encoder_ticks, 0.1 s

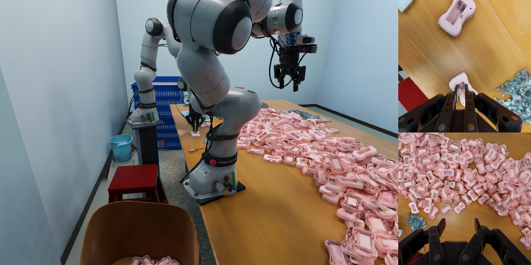R joints 33 -55 -23 -149 -22 106 23, 340 -469 359, 18 0 -98, -2 -100 0, 70. L joints -36 13 -30 -145 18 155 -119, 168 54 36, 2 2 -100, 60 -80 0, 17. Camera -464 -1113 527, 46 81 -36, 87 -49 0
2420,1427,1790,349,1797,3249,2305,70,1643,2201,1703,396,2252,3811,695,17

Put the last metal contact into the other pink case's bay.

2420,1427,1790,349,1797,3249,2306,70,1617,2203,1730,390,2214,3828,517,0
